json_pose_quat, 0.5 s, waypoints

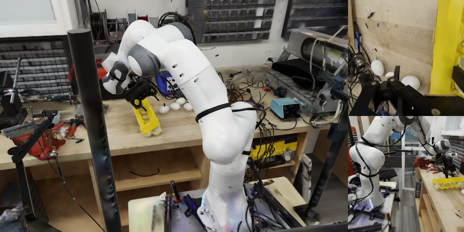R 620 166 123, 5 -59 -81, -8 80 -59, 81. Camera -585 289 772, 84 -17 -51, -20 -98 0
{"arm": {"position": [0.620, 0.166, 0.123], "rotation": [0.013, -0.047, 0.949, -0.311], "gripper": 0.081}}

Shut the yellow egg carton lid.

{"arm": {"position": [0.629, 0.153, 0.122], "rotation": [0.018, -0.048, 0.949, -0.310], "gripper": 0.080}}
